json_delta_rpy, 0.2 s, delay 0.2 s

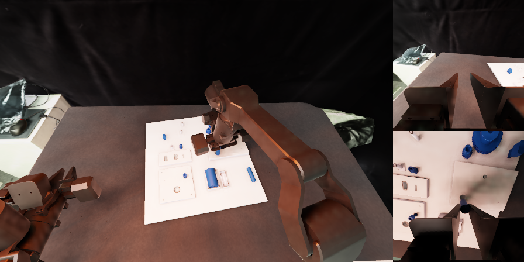R 448 -109 68, 10 3 -99, 29 -96 0, 12. L 340 313 138, 93 18 -31, 19 -98 0, 23. Camera 164 -24 556, 59 -2 -81, -2 -100 1

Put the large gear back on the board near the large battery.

{"right": {"position": {"x": 2.5, "y": 1.9, "z": -1.3}, "grip": 0.06}}
